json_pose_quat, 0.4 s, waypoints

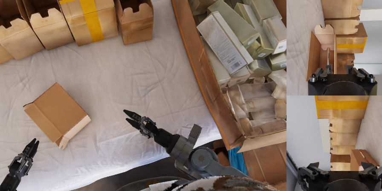R 362 63 174, 67 75 0, 1 -1 -100, 103. L 338 382 99, 83 -56 -6, 4 -5 100, 35. Camera 103 46 1071, 33 -6 -94, -17 -99 0
{"right": {"position": [0.362, 0.063, 0.174], "rotation": [0.657, -0.664, 0.247, -0.257], "gripper": 0.103}, "left": {"position": [0.338, 0.382, 0.099], "rotation": [0.601, 0.647, 0.334, 0.329], "gripper": 0.035}}

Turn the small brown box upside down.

{"right": {"position": [0.364, 0.066, 0.165], "rotation": [0.661, -0.660, 0.255, -0.250]}, "left": {"position": [0.341, 0.383, 0.092], "rotation": [0.603, 0.645, 0.344, 0.320], "gripper": 0.034}}
